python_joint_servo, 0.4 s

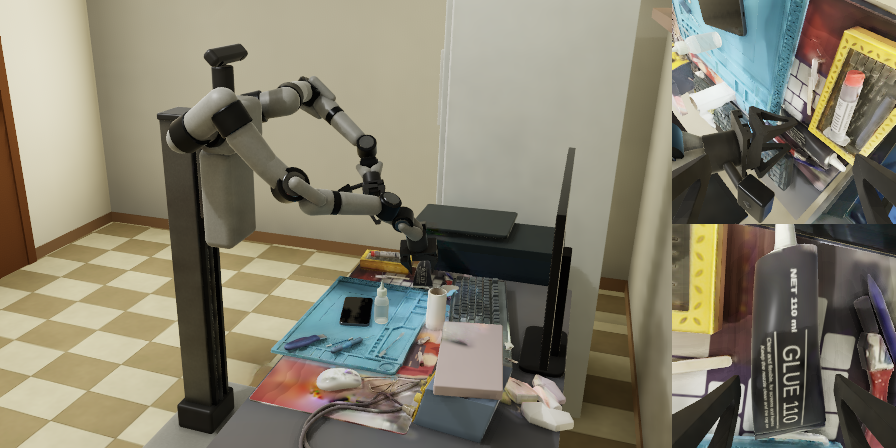R joints -32 -12 -42 -53 -43 23 -61, 530 126 41, 9 34 -94, 98 15 15, 58. L joints -14 92 -33 -124 -54 -33 -1, 370 207 165, 34 -63 -70, -16 69 -71, 89. Camera 900 -1663 843, -31 89 -34, 94 33 0
right.servo_j([-0.551, -0.207, -0.736, -0.933, -0.747, 0.400, -1.058])
right.gripper.move(0.058)
left.servo_j([-0.241, 1.598, -0.575, -2.159, -0.951, -0.570, -0.011])
left.gripper.move(0.089)

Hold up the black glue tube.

right.servo_j([-0.546, -0.250, -0.702, -0.862, -0.782, 0.364, -1.039])
right.gripper.move(0.060)
left.gripper.move(0.090)
